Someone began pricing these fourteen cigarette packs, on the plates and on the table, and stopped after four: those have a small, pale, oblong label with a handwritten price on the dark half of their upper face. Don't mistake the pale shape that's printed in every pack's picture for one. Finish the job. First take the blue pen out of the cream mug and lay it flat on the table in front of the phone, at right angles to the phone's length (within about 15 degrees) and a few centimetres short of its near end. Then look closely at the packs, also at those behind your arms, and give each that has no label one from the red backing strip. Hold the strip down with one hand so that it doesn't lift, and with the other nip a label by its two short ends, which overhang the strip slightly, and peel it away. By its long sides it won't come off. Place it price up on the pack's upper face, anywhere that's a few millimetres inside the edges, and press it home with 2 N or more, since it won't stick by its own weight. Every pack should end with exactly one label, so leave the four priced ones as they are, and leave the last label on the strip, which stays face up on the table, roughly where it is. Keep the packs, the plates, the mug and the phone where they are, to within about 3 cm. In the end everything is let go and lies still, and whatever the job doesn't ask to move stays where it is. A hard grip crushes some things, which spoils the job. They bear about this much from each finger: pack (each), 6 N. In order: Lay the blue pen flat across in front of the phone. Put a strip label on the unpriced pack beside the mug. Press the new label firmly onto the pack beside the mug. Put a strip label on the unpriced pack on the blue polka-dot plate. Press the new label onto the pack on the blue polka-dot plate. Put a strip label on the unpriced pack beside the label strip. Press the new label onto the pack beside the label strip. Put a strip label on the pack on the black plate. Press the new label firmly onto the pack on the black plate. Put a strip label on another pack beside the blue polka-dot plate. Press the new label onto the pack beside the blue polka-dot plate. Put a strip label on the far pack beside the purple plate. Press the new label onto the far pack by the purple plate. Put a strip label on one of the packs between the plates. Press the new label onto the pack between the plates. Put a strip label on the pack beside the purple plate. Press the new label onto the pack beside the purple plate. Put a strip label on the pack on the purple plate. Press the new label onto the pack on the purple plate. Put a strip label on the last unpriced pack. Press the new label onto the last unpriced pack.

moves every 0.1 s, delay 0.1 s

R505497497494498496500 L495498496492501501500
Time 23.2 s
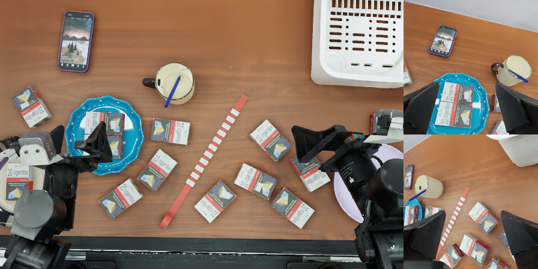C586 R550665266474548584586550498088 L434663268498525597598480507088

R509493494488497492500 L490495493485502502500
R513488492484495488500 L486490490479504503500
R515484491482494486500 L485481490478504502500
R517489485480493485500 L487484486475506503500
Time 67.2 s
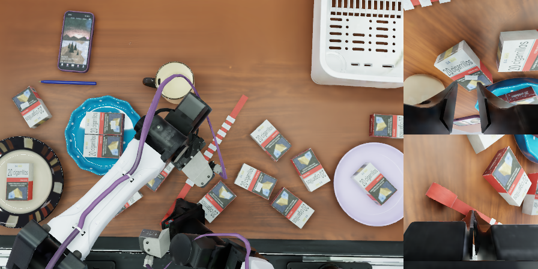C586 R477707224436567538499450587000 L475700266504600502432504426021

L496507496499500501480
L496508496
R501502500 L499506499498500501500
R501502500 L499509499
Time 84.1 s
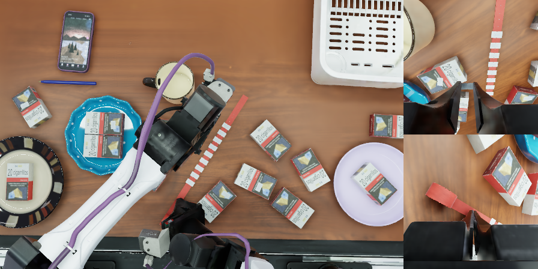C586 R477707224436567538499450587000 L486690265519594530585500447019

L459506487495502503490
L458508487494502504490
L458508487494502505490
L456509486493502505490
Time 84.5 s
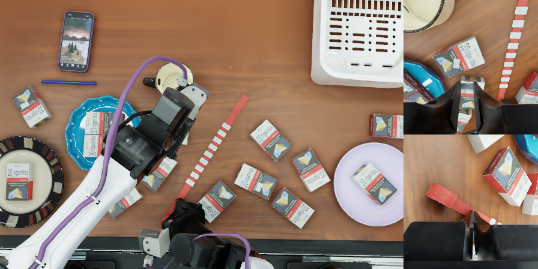C586 R477707224436567538499450587000 L474689263516595528585501448019

L454509485492502506490
L453510485491503506490
L452510486490503506490
L452511487489503507490
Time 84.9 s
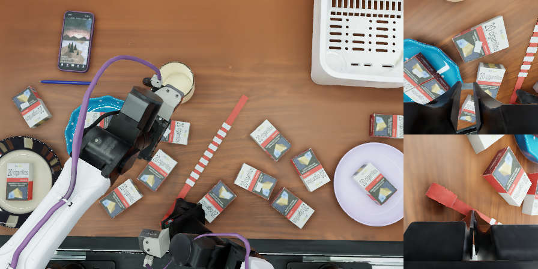C586 R477707224436567538499450587000 L460689262513596525586502448019

L452511488489503507490
L452510489489503507490
L453510490488503507490
L467509489489503505490
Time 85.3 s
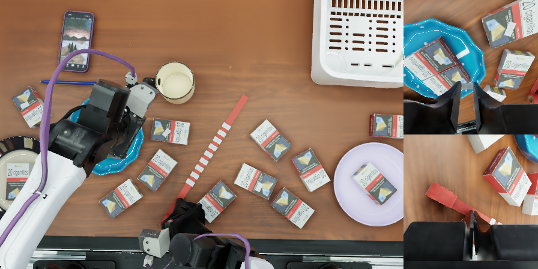C586 R477707224436567538499450587000 L448689262509598520586503449019

L472510490490504504490
L477511493491504504490
L483511494492503503490
L486515494492502503490
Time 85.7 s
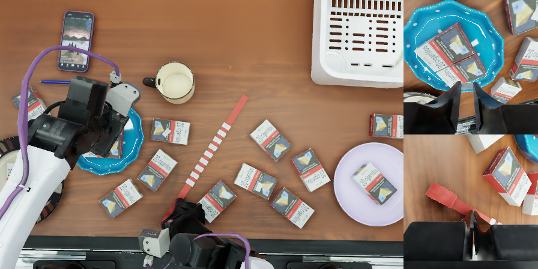C586 R477707224436567538499450587000 L438689262506599516585504448019

L490519494492502502490
L494523494492502502490
L495527493492501502490
L497530492491501502490
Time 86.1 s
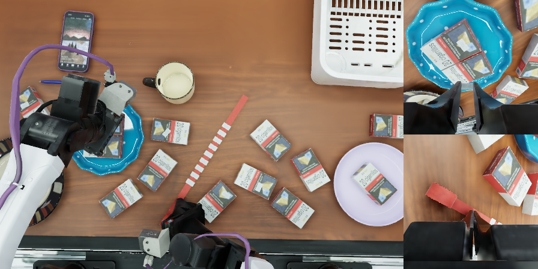C586 R477707224436567538499450587000 L436690263505599516585504447019

L498531490490501502490
L498530490490501502490
L498526491490500502490
L498525490490500502490
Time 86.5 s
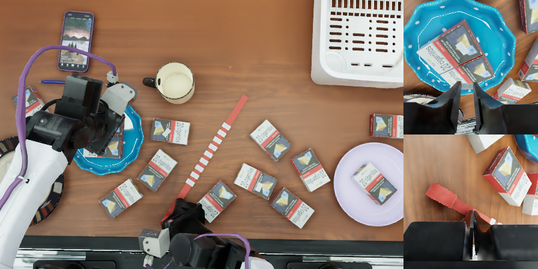C586 R477707224436567538499450587000 L436693263505599514584504446019

L497525490490500502490
L497524490491500502490
L497523490491500502490
L498521490491500502490
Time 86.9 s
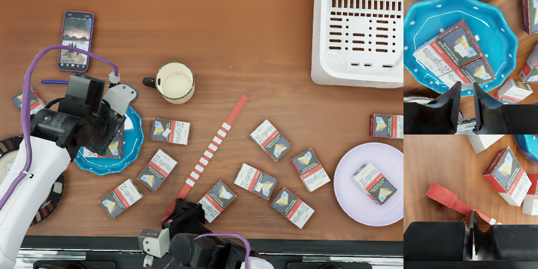C586 R477707224436567538499450587000 L436695262504599512584503446019

L497521490491500502490
L497520490491500502490
L497519490492500501490
L497518490492500501490
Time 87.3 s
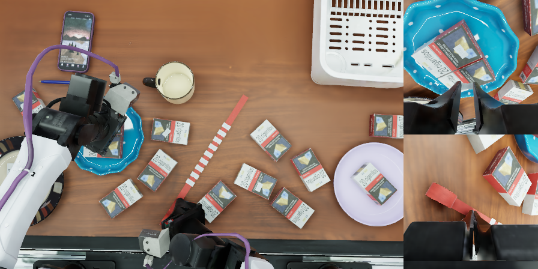C586 R477707224436567538499450587000 L436696262504599511584503446019

L498516491493500501490
L498511492495500501490
L500504494
L500500497
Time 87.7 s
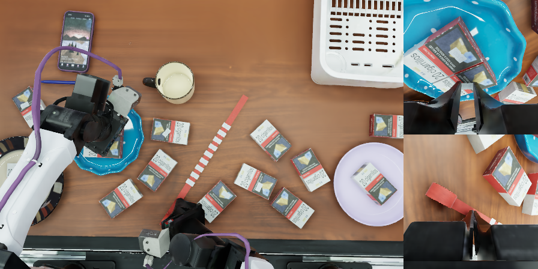C586 R477707224436567538499450587000 L435700260502600505584501446019

L501498499
L501498500
L501498500
L501498501
L501498501
hold
L501498501
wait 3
L500498501500500500514
L500499501500500500512
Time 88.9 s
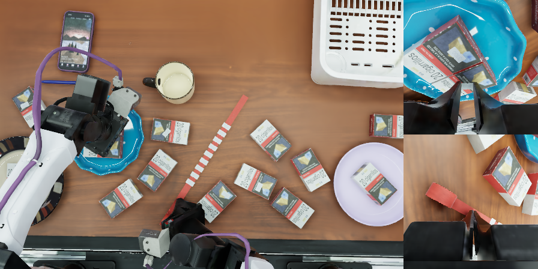C586 R477707224436567538499450587000 L435700260503600505584500446020

L500494502502500499511
L501490503503500499500
L501490503503500499500
L501491503503500499500
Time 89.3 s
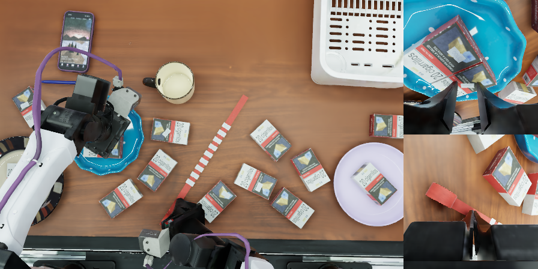C586 R477707224436567538499450587000 L435700260503600505584500446030

L501492503503500499500
L501493502
L501494502
L501494502
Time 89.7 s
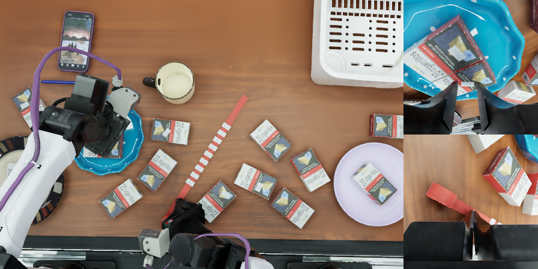C586 R477707224436567538499450587000 L436699260503600506584501446030

L500495502
L500497501
hold
hold
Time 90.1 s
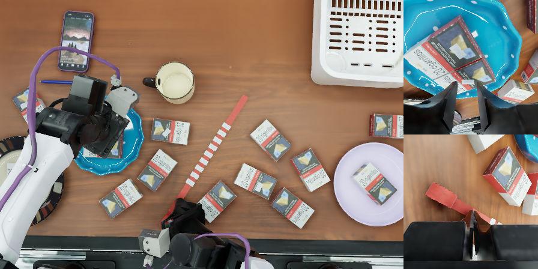C586 R477707224436567538499450587000 L436698261504600508584501446030

hold
L498501497500500500470
L497501495501500500470
L497504494500500500480
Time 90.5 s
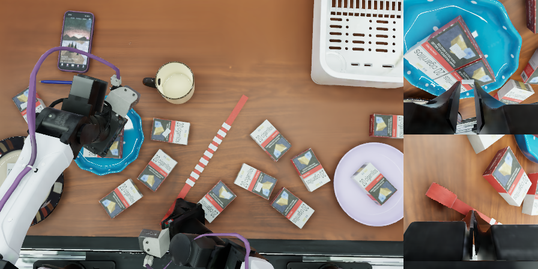C586 R477707224436567538499450587000 L436698260504600508584501446000

L497508494498500501500
L498511497497500501500
L498514497496500501500
L498517497495500502500
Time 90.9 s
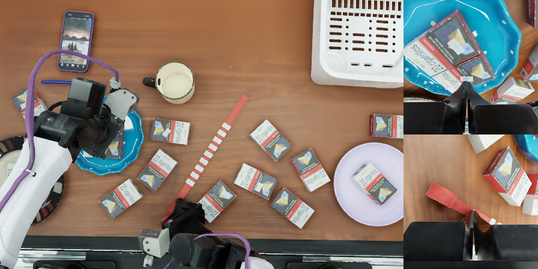C586 R477707224436567538499450587000 L435697259504600508584501446000

L498517497495500502500
L498516497495500502500
L498514498496500501500
L498512499497500501500
L498511499497500501500
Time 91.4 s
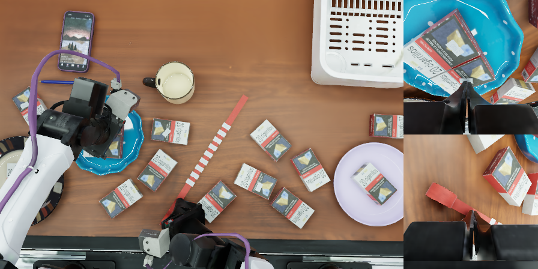C586 R477707224436567538499450587000 L435699259503600506584500446000

L498511499497500501500
L499510499
L499507499
L499503500
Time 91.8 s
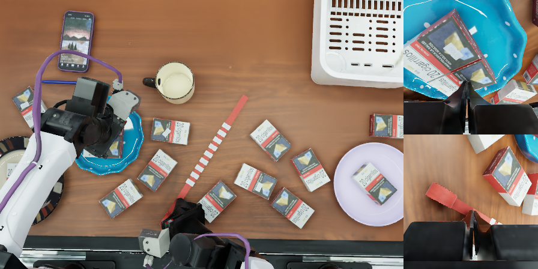C586 R477707224436567538499450587000 L435701258503600504584500446000

L499503500
L499503500
L499503500
L499503500
L499503500
L499502500
L499502500
L499502500
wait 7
L500492502503500500500
L501482505507500499500
L501470505508500498500
L501458506509500498500
L506455506508500498500
L512453507508501498500
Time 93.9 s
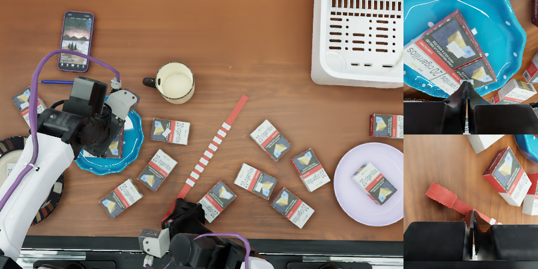C586 R477707224436567538499450587000 L435698259504600506584500446000

L526459508508501497500
L538467506508500496500
L548472505507500496500
L552476506507499495500
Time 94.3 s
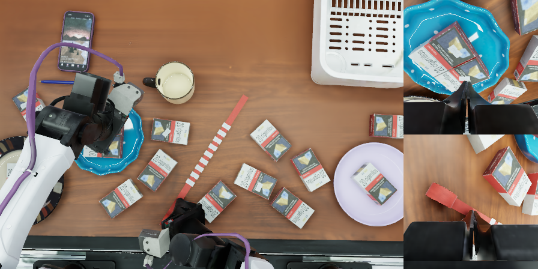C586 R477707224436567538499450587000 L442693262506599511583502444000

L551478509507497495500
L549484509506496495500
L550486509506496495500
L551485510507496495500
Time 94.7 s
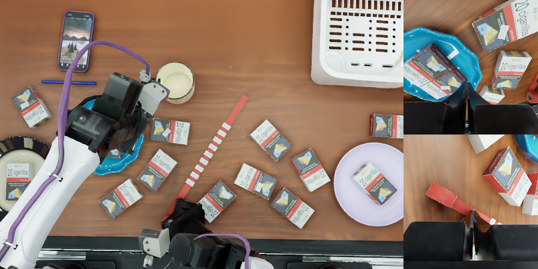C586 R477707224436567538499450587000 L456692263509599513582501443000

L552483512508496494500
L553481513508496494500
L552482513508496494500
L552482513508496494500
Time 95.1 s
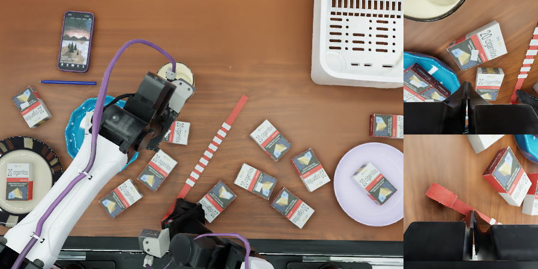C586 R477707224436567538499450587000 L470692266512598516582499443000

L551483512508496495500
L551483511509497495500
L551484512509497495500
L550484511509497495500
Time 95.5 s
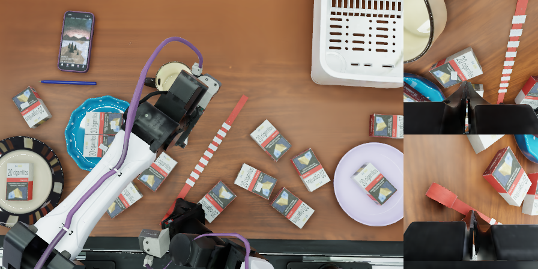C586 R477707224436567538499450587000 L484693268515597520582499443000

L551486512509496494500
L550488512508496494500
L548491511508496494500
L544492510508496495500
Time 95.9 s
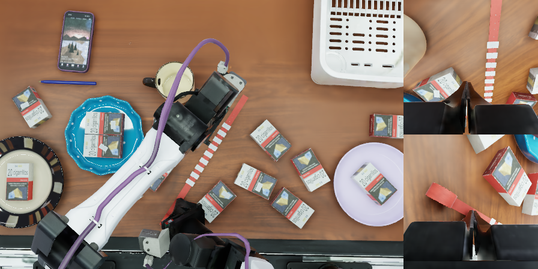C586 R477707224436567538499450587000 L498695271518595523582498443000

L536490508508497495500
L530489507507497495500
L526488507507497495500
L524486509507497495500
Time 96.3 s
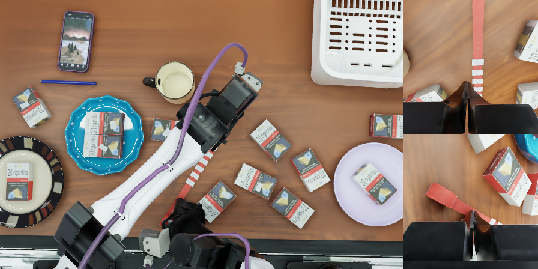C586 R477707224436567538499450587000 L505700271519595525583498444000

L521485507507497496500
L519485506507498496500
L518485505506498496500
L517485505506498496500
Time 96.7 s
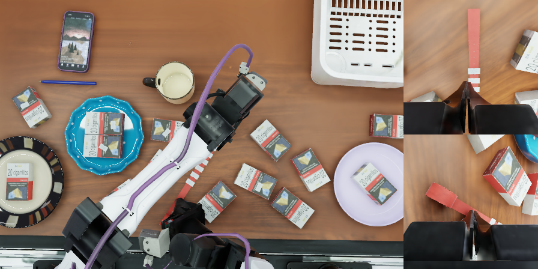C586 R477707224436567538499450587000 L507702272519595526583499444000

L516485505506498496500
L514486504506498496500
L514486504506498496500
L513485503506498496500
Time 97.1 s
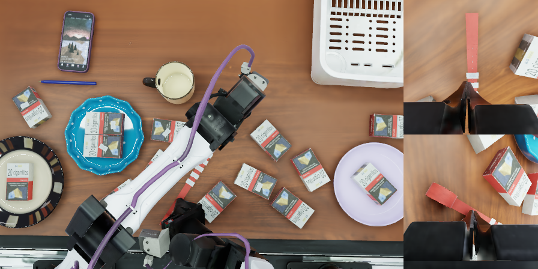C586 R477707224436567538499450587000 L508703273520594527583498444000

L511486501505498497500
L509486499504498498500
L508487498503498498500
L507487498503498499500
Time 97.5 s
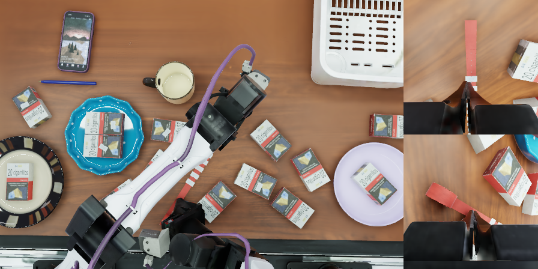C586 R477707224436567538499450587000 L509703274521593529583498445000

L507487498503499499500
L507487498503499499500
L505488499503499498500
L503488502502499498500
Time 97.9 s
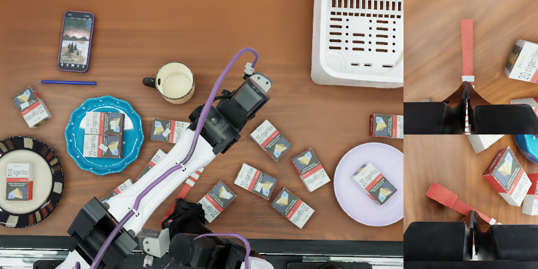C586 R477707224436567538499450587000 L511703272521593529584499445000

L501488504
L500488504
L500489504
L501489504
L501489503
L502490502
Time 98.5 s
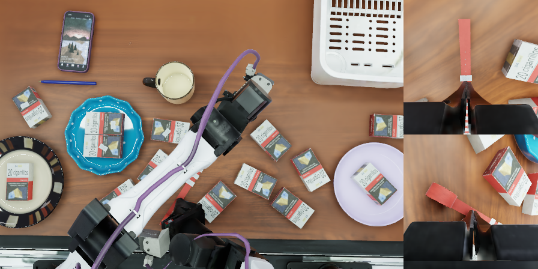C586 R477707224436567538499450587000 L511702273521593530584499446000

L501492501
L500496501
hold
L499503499
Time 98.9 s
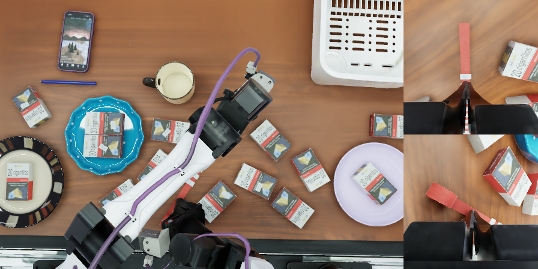C586 R477707224436567538499450587000 L512699273523592532584498446000

L499504499
L499504499
L499504499
L499504499
L499504499
L499503499
L499503499
L499509500499500501535
L499514501499499501535
L498518501498499502530
L498522500498499503500
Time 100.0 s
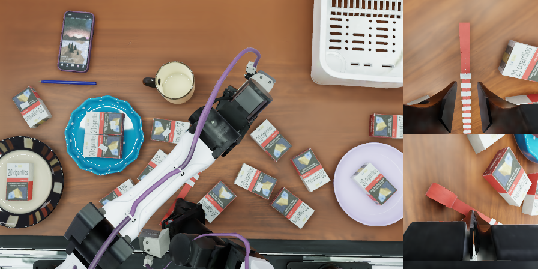C586 R477707224436567538499450587000 L512699273522592532584498446035

L497525500497500503500
L497527500497500504500
L497529499497500504500
L497528499497499504500
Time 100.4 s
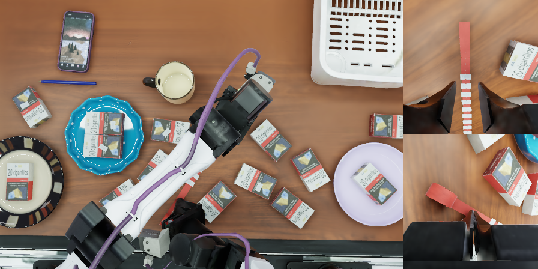C586 R477707224436567538499450587000 L511701273521593531584499446035

L497525500497499503500
L497523500497499503500
L497522500498500503500
L497522500498500503500
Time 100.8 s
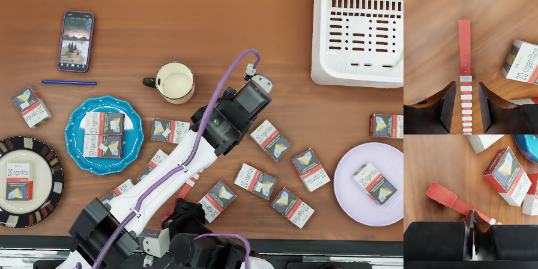C586 R477707224436567538499450587000 L511703272520593529584499446035

L498520500498500502500
L498520500498499502500
L498520500498499502500
L498520500498499502500
L497520500498500502500
L497520500498500502500
L497518500498500502500
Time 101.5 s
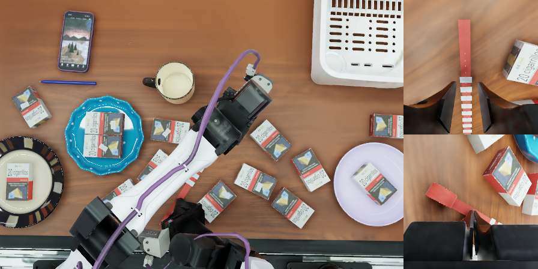C586 R477707224436567538499450587000 L511705273520593529584499446035

L497514499
L498508499
L499502498
L499502498
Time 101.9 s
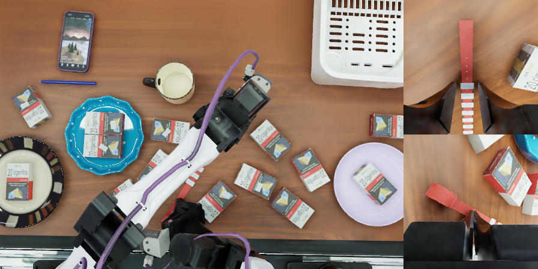C586 R477707224436567538499450587000 L511708273519594529584499446035

L499502498
L498502497
L498502497
L498502497
L498502497
L498502497
L498502497
L498502497
L498502497499500501476
L498501498499500501476
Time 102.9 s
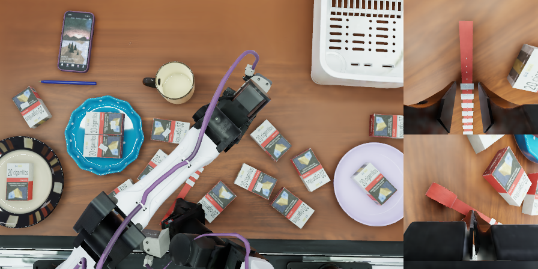C586 R477707224436567538499450587000 L511708273519594529584499446029

L498501497499500501481
L498501497499500501492
L498499498499500501492
L499496499500500501492
L501493500
L502490502501500500490
L503487504
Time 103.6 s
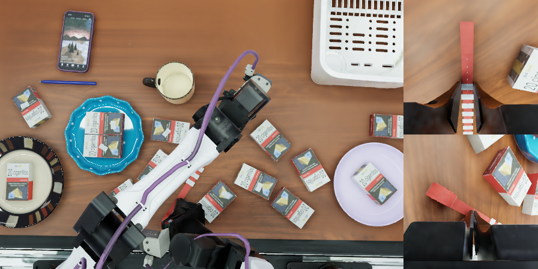C586 R477707224436567538499450587000 L511708273520594529584499446019

L505484506502500498490
L506479508502500498490
L506476508503500497490
L506471508503500497490
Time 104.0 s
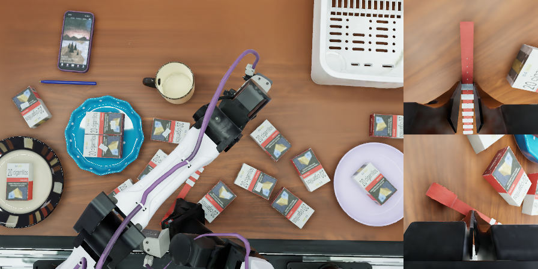C586 R477707224436567538499450587000 L511707273519594529584499446019

L507468509503500497490
L507469509503500497490
L507473509503500497490
L507481509504500497490
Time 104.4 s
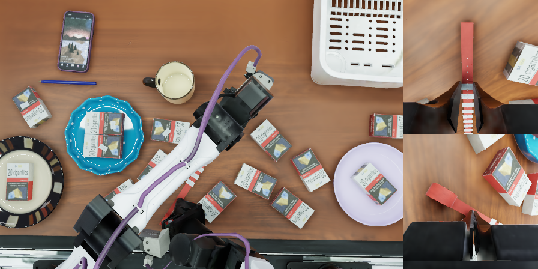C586 R477707224436567538499450587000 L511703273519594528584499446019

L507485509504500496490
L508485510504500496490
L508485510504500496490
L508485510504500496490
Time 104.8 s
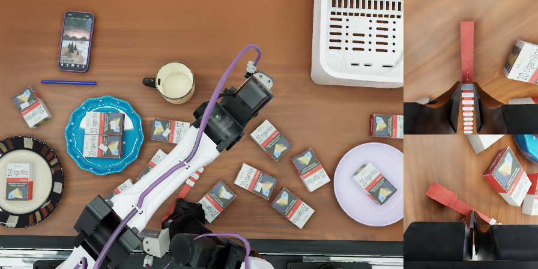C586 R477707224436567538499450587000 L511702273518594528584500446019

L508487509504500496490
L507492509504500496490
L507493509504500496490
L507494509504500496490
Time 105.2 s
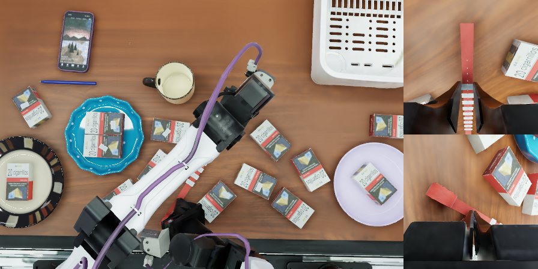C586 R477707224436567538499450587000 L511700273518594528584499446019

L507494509504500497490
L507494509504500497490
L507494509504500497490
hold
L491509490496500504490
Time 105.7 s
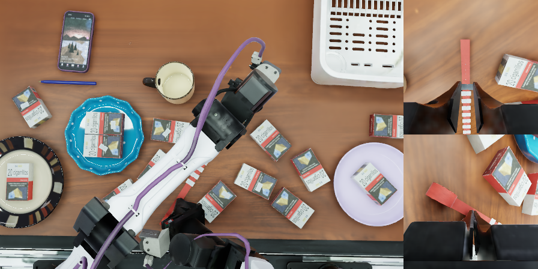C586 R477707224436567538499450587000 L516696279526590536584497446019

L488511486494500506490
L500500500500500500490
L500500500
hold
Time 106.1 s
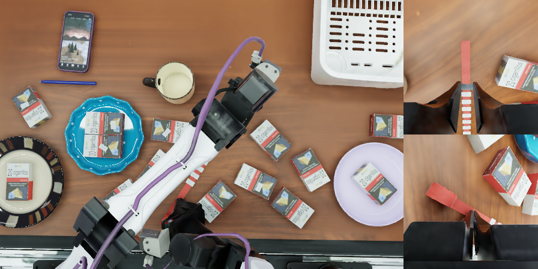C586 R477707224436567538499450587000 L515696279526590535584497446019

hold
hold
hold
hold
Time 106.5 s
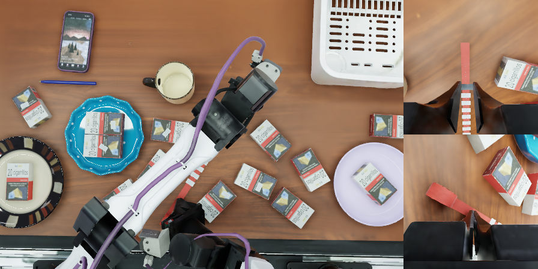C586 R477707224436567538499450587000 L516696279526590536584497446019

L496494497499500501490
L493486495
L484482488497502503490
L474479481496503504490
